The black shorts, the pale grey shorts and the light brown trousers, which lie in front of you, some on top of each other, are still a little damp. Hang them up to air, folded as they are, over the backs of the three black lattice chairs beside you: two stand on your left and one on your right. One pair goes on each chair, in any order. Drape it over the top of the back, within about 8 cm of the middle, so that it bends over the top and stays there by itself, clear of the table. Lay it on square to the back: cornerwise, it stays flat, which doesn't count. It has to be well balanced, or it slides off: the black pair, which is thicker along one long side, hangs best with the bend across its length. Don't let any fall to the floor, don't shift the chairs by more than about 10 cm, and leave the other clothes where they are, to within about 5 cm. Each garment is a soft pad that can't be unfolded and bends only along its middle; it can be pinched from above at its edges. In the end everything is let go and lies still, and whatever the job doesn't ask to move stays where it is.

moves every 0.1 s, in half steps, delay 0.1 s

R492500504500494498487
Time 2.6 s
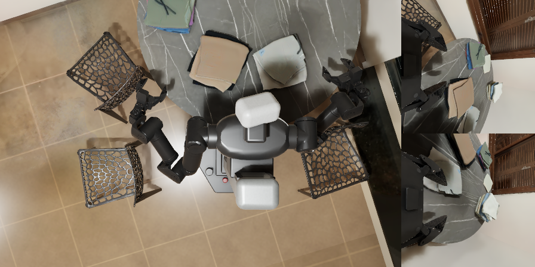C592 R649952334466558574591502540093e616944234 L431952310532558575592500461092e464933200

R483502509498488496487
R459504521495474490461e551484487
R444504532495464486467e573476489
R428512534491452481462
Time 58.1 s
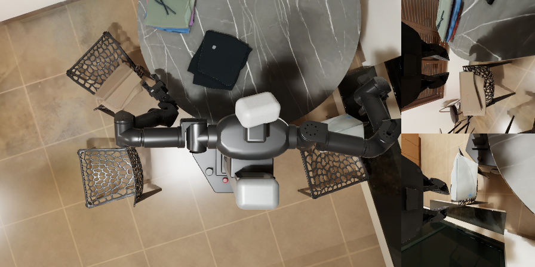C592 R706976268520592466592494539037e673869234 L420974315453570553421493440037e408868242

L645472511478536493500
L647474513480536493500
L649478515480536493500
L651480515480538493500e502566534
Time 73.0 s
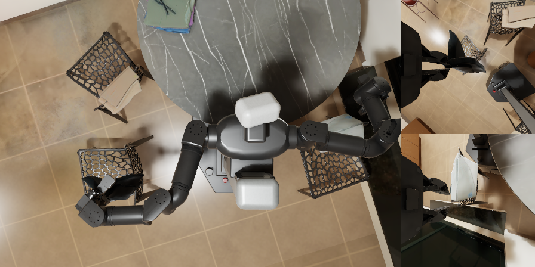C592 R706976268520592466592494539037e673869234 L375917166502599486577490437009e454845175

L502530500
L502544500
L504560502
L502570504
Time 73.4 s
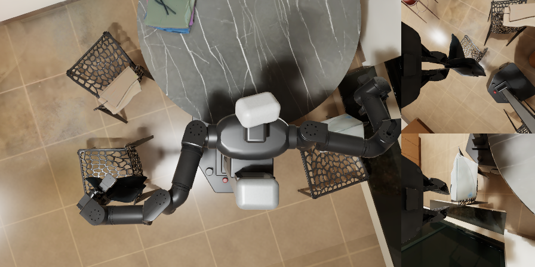C592 R706976268520592466592494539037e673869234 L375924165501599486578490438009e454847174

L505578516500502502492
L505580524498502504492e508508494
L510570537496504508492e520494493
L515560541491506511492
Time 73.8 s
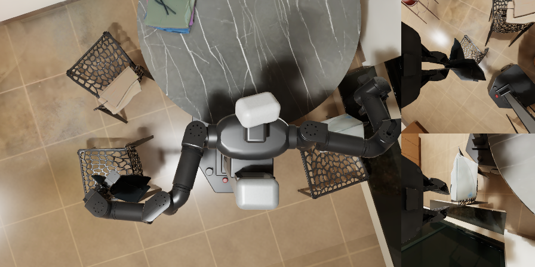C592 R706976268520592466592494539037e673869234 L375938169496599484578493437009e456849172

L519550555489508517492
L522546565487510519492
L527546575487512521492e526480498
L525548585487514523492e510478505
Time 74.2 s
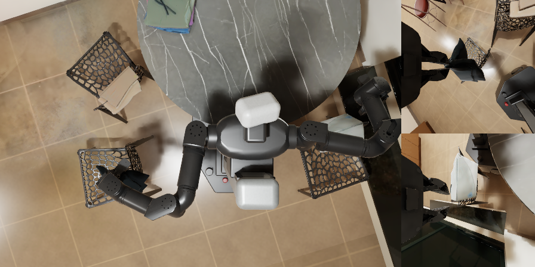C592 R706976268520592466592494539037e673869234 L376947181480595476575499434009e462848171

L531552578485516521492
L531556574485518523492
L529564576487520521492e453510513
L531570578489520519492e423516525
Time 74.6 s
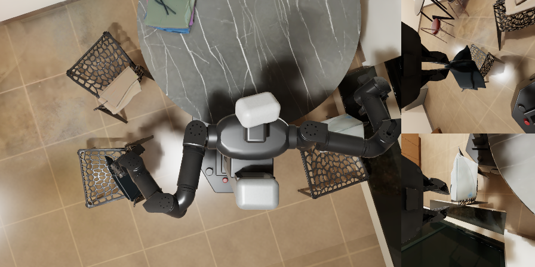C592 R706976268520592466592494539037e673869234 L379955194459586468567505426009e458849172

L534576566485522517492
L536580560485522515492
L537586554485522513492
L537590548485524511492
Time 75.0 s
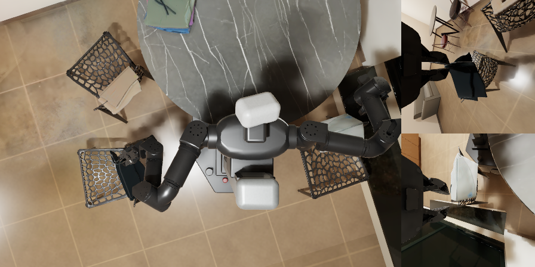C592 R706976268520592466592494539037e673869234 L382968206441574467555506416009e440859180

L536592538485526509492
L532590532485526509492
L528586524485524509492
L523582521485524509492
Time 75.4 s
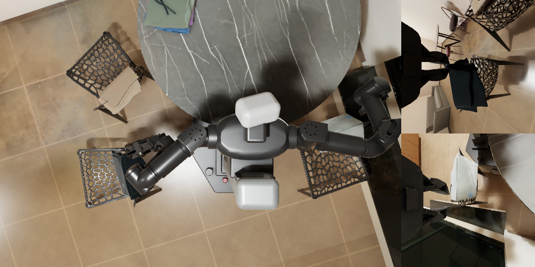C592 R706976268520592466592494539037e673869234 L386984213430565471539501408009e428879189

L519572513486522507492e596594424
L514560499490512507492e602578430
L510544501494508504492
L506534508498508504492
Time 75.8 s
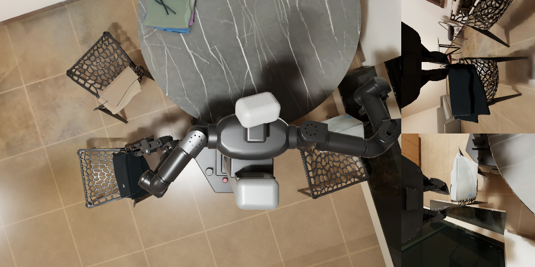C592 R706976268520592466592494539037e673869234 L388995215423559475527494404008e439894183

L508524507498508502492e541528483
L510518505e543522481
L506510504
L502504504
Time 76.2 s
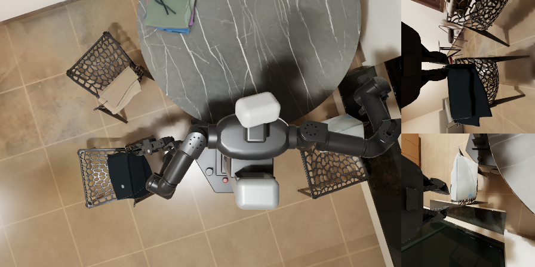C592 R706976268520592466592494539037e673869234 L389999215422558477524493403008e445899180

L502502506
L504502506
L504504504
L504504504
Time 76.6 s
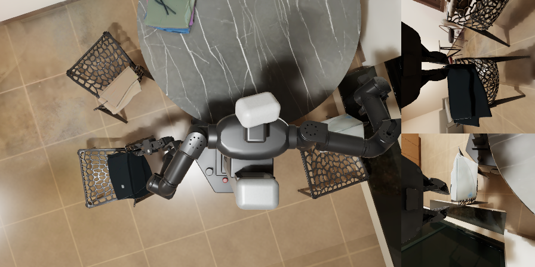C592 R706976268520592466592494539037e673869234 L389998215422558477524494403008e446899180

L504504504
L504502504
L502502504
hold
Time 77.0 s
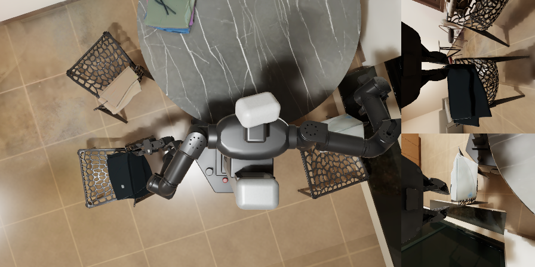C592 R706976268520592466592494539037e673869234 L389999215422558477524494403008e446899180

hold
hold
hold
L498502500
L494504500
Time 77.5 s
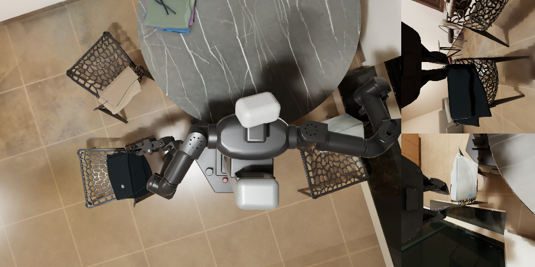C592 R706976268520592466592494539037e673869234 L389999216422558477524494403008e447900179

L492504498e529508486
L492504498e541510481
L492500496
L490500497
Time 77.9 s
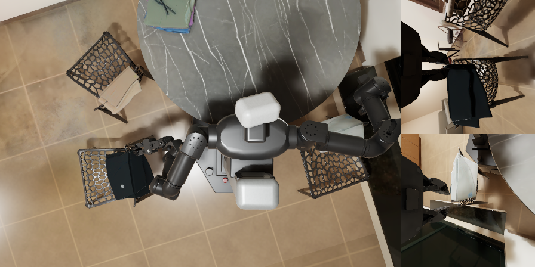C592 R706976268520592466592494539037e673869234 L389999216422559478523494403008e452901178

L490502497e531510490
L492500496e537512488
L492500496
L490500497
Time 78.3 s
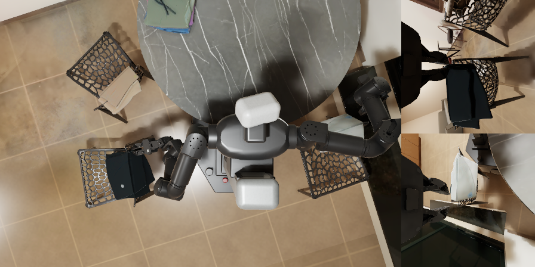C592 R706976268520592466592494539037e673869234 L388999216422559478523494403008e456903176

L490500497
L492500496e518506497
L490502497e520508497
L490502497
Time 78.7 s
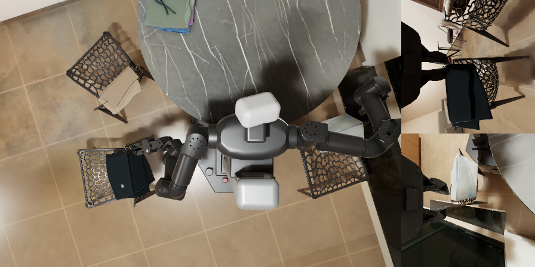C592 R706976268520592466592494539037e673869234 L387999215422559478523493403008e457904176

L490502497
L500500500
L500500500
hold
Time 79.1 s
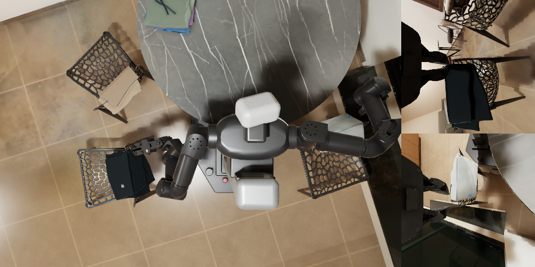C592 R706976268520592466592494539037e673869234 L386999216422558478523494403008e458905176

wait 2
L496498498
L496494498502498500492
L492490498
L490486497504498502492
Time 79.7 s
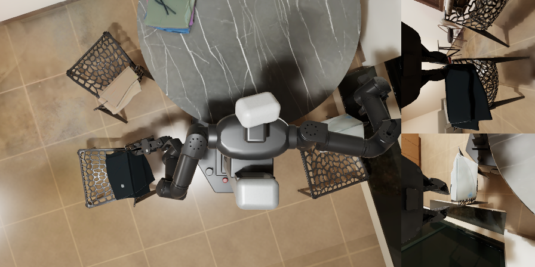C592 R706976268520592466592494539037e673869234 L386999216423559477524494403008e458904176

L490486497
L490488497502496502492
L492492496
L494492496
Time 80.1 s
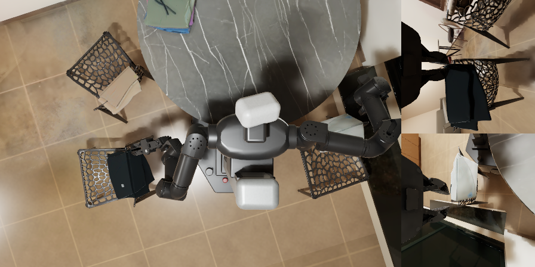C592 R706976268520592466592494539037e673869234 L386999216423559477525496403008e458904176

L494494498
L494494498
L496496498
L496496498
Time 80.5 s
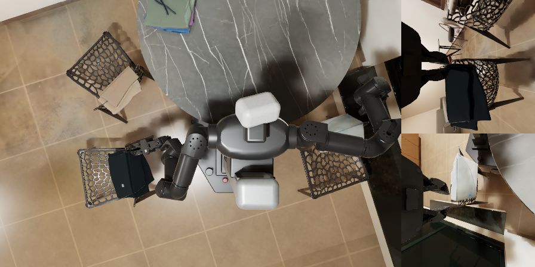C592 R706976268520592466592494539037e673869234 L385999216423559477526496403008e458903176

L498498498
hold
hold
hold
